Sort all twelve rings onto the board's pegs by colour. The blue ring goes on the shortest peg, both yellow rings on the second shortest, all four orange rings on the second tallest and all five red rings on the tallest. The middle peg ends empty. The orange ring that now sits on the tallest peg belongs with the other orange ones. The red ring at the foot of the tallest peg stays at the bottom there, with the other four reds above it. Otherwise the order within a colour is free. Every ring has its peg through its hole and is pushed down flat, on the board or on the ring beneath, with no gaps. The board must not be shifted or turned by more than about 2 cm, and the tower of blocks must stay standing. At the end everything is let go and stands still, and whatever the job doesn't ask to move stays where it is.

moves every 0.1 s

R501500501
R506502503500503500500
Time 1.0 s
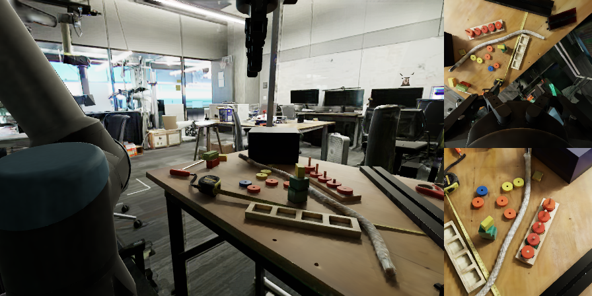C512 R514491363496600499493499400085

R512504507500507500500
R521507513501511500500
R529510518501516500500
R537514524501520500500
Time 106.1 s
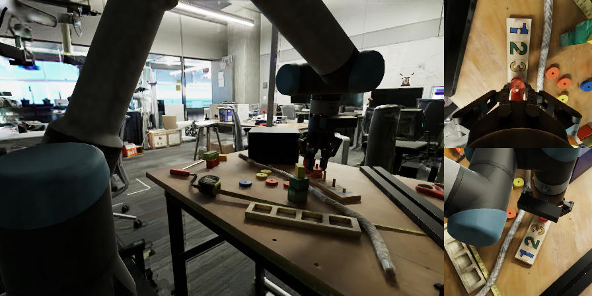C512 R569554415498600509402500479033

R500505500
R500503500500500500514
R499502500500500500512
R499501500500500500512
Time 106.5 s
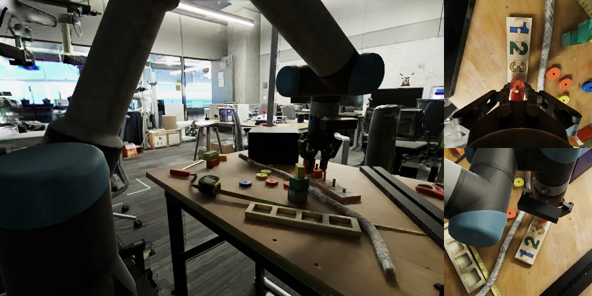C512 R569555415498600509402500479033

R499501500500500500512
R500501500500500500512
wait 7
R500493500
R500487500
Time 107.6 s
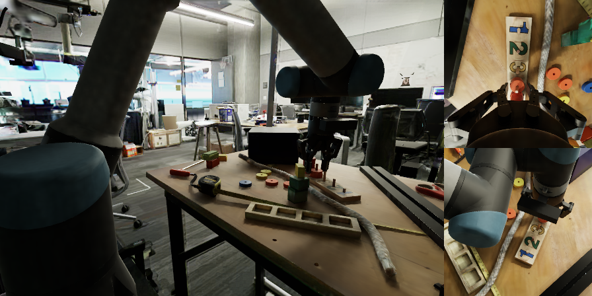C512 R569555415498600509402500479045

R500481500
R500476500
R501473501
R501475501
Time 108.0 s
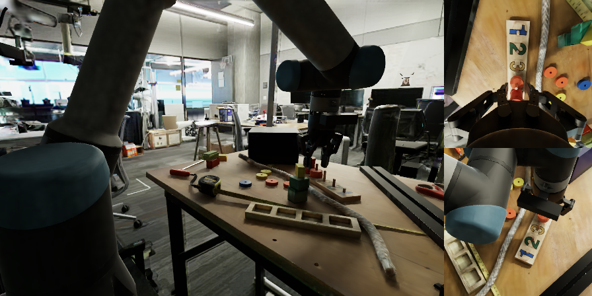C512 R569551415498600509402500479045

R501474501
R501474501
R501472501
R501471501
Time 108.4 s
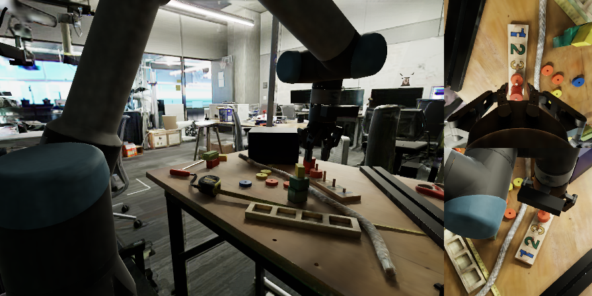C512 R569546415498600509402500479045

R501471500
R500473500
R500479500
R500485501
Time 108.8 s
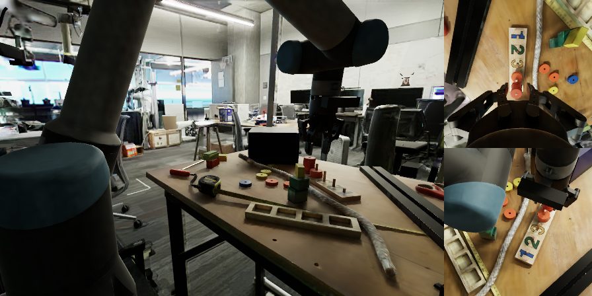C512 R569541415498600509402500479045

R501490501
R501493501
R501494501
R501494501
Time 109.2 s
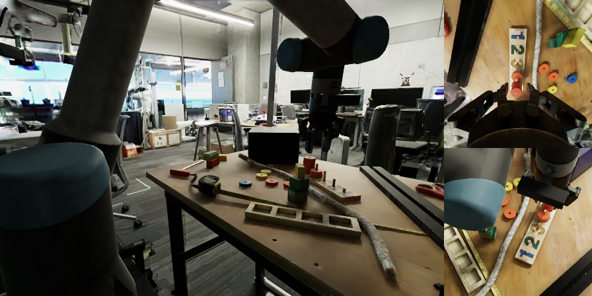C512 R569540415498600509402500479045

R500495500
R500496500
R500498500
hold
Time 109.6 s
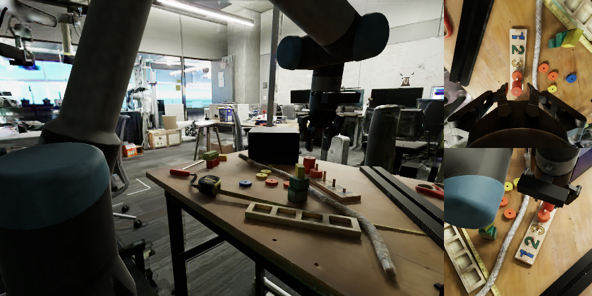C512 R569538415498600509402500479045

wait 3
R493504499
R474513497501498501500
R447524494502496501500
R421535489503493501500
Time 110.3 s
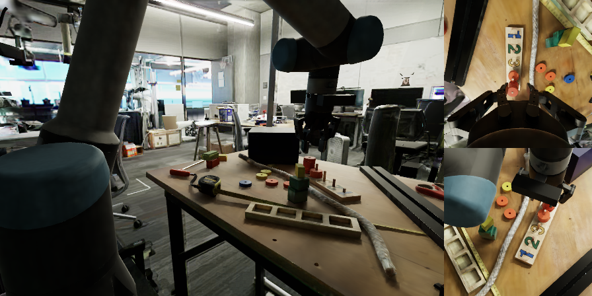C512 R564541415498599510402500478045

R403542484504491501500
R399543481504491501500
R413536482504493501500
R438526486503495501500
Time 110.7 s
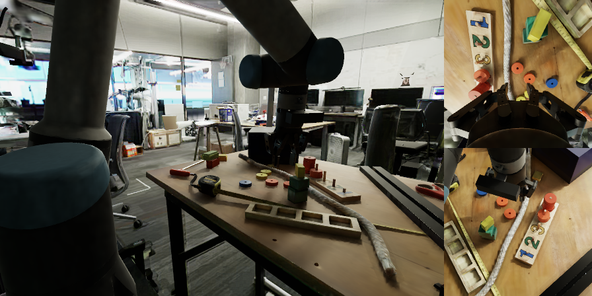C512 R542550411496599513404500471045

R462516491502497501500
R479509495
R489505497
R494503499
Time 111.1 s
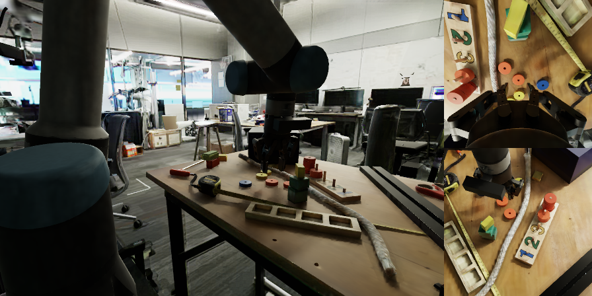C512 R535553409496599514405500470045

R497502499
R498502500
hold
hold
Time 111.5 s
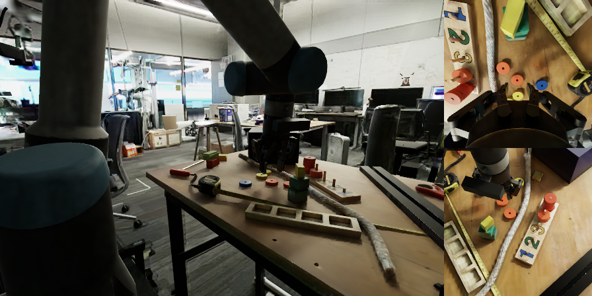C512 R534553409495599514405500469045

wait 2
R501506500
R501511500
R501513500
R500516500
R500516499
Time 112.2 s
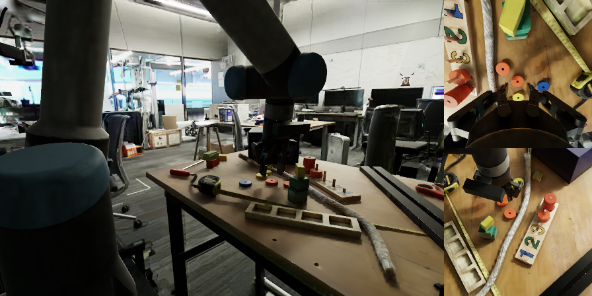C512 R535556409496599514405500469045

R500514499
R500513499
R500512499
R500510500
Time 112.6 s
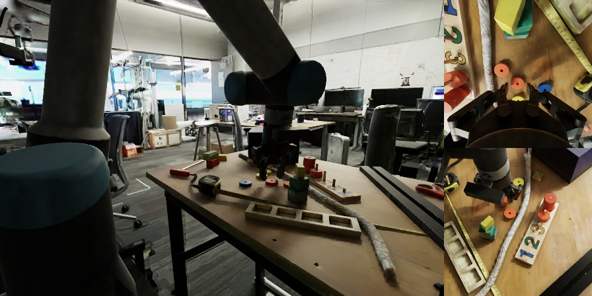C512 R534558409496599514405500469045

R500509500
R500507500
R500506499
R500504499
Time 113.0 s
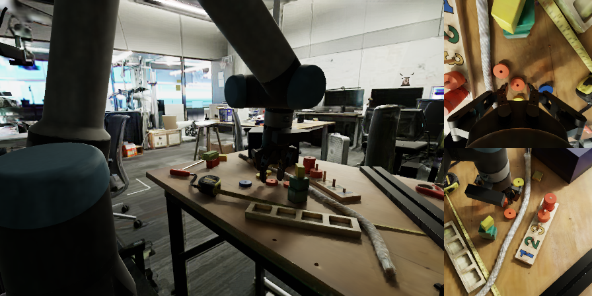C512 R535560409496599514405500469045

R500504499
R500503499
R500502499
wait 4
R500501500499500500460
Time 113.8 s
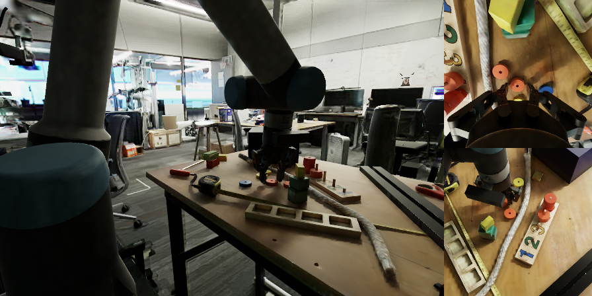C512 R534561409495599514405500469045

R500501500500500500460
R500500500500500500460
hold
R500499500500500500466
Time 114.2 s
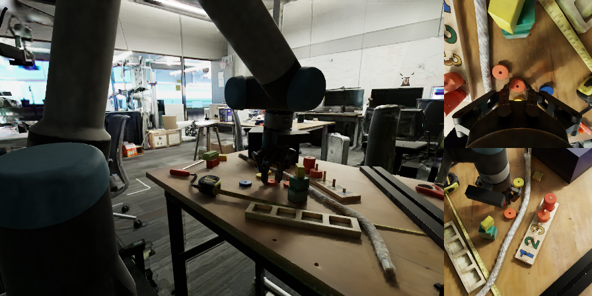C512 R534561409495599514405500469033

R500499500500500500467
R500499500500500500467
R500499500500500500467
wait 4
R501496500
R501494500
R501488501
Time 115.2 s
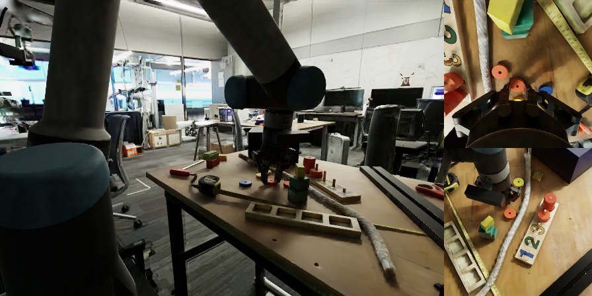C512 R534560409495599514405499469033

R501483501
R501479501
R501478501
R501482501
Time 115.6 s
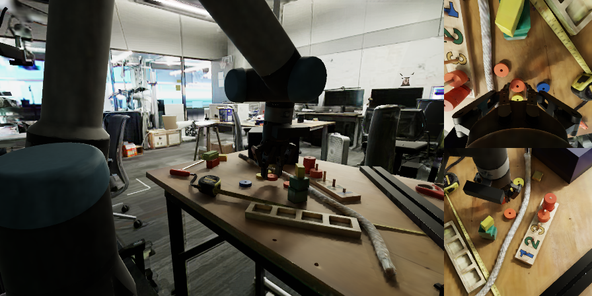C512 R534556409495599514405499469033

R501487501
R501492501
R501496501
R501497501
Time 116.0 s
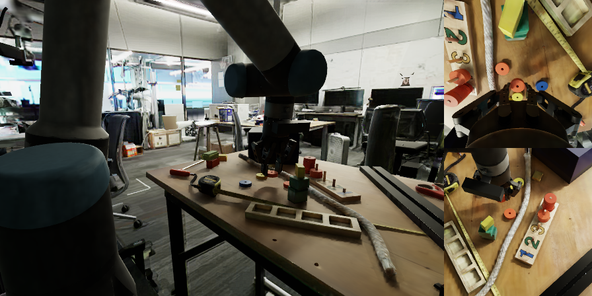C512 R534554409495599514405499469033

R501498501
hold
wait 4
R508497502
R528488508500502500490
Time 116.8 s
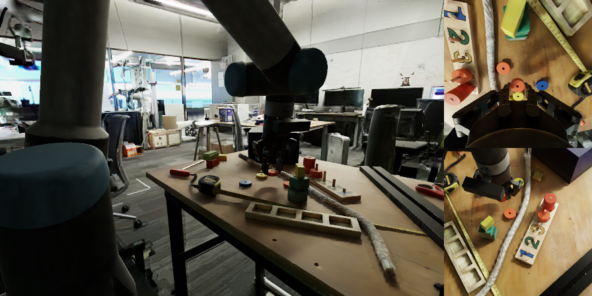C512 R535553409495599514405500470033

R555476514500505500490
R581465518500507500490
R597457519500509500490
R598456516499509500490
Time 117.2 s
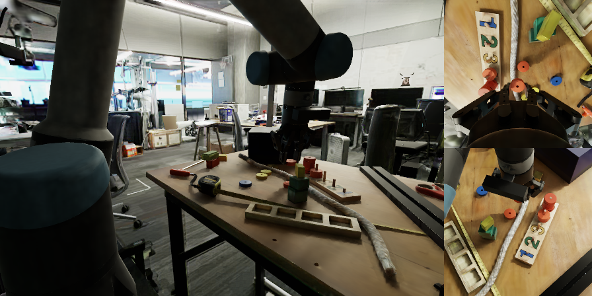C512 R552545414497599515403501474033

R582463511499507500490
R556475506499505501490
R534486503500503501490
R518495500
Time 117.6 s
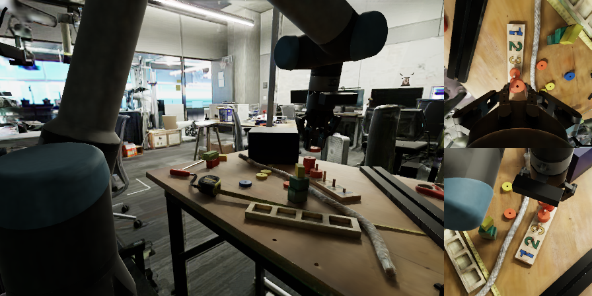C512 R567538416497599515402501479033

R508499499
R504502499
R502502499
R501503499
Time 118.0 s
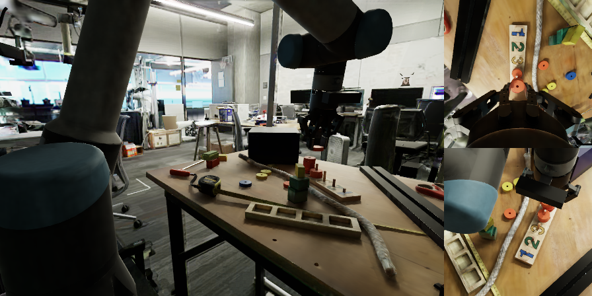C512 R569537416497599515402500479033

R500502499
hold
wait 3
R499505500
R499509499
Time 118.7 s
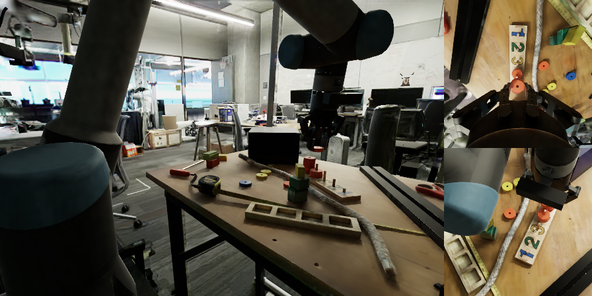C512 R569538416497599515402500479033

R499512499
R500514499
R500514498
R500511498
